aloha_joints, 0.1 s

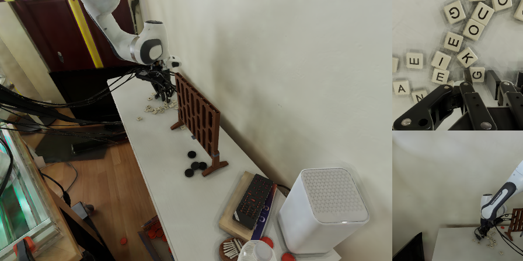R joints 3 61 5 -91 -10 151 1, 647 99 13, 0 0 -100, -25 97 0, 27. Camera 182 -580 568, 50 52 -69, 69 -72 -3
[0.055, 1.057, 0.092, -1.591, -0.181, 2.634, 0.018, 0.30]

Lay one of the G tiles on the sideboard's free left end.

[0.055, 1.057, 0.092, -1.590, -0.181, 2.634, 0.018, 0.28]
